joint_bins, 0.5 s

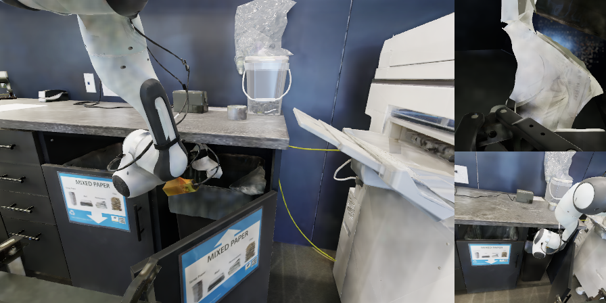R joints 10 68 1 -90 -151 109 145, 793 47 -117, 96 -29 -2, 26 89 -38, 88. Camera 13 -235 162, 93 20 -31, 22 -98 2

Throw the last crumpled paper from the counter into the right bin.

107 123 149 128 138 153 153 255
